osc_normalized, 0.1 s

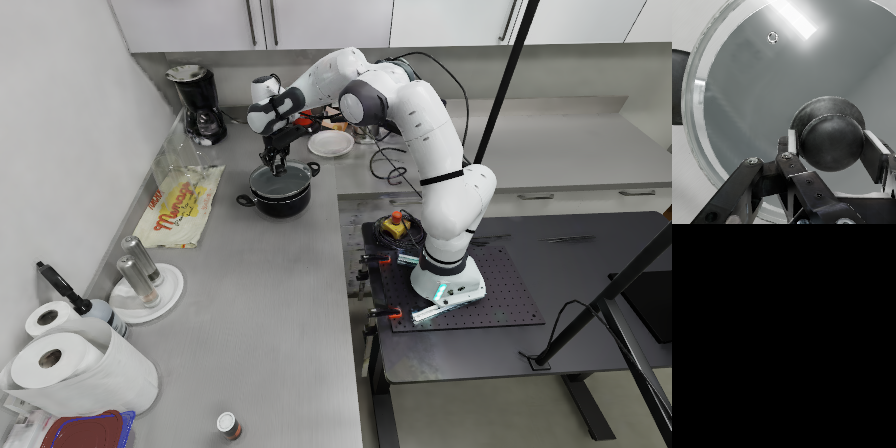R 492 -494 179, -5 4 -100, 70 72 0, 46. Camera 347 608 983, -5 -70 -72, -100 7 0

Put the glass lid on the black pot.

[0.000, 0.000, 0.000, 0.000, 0.000, 0.000, 0.85]
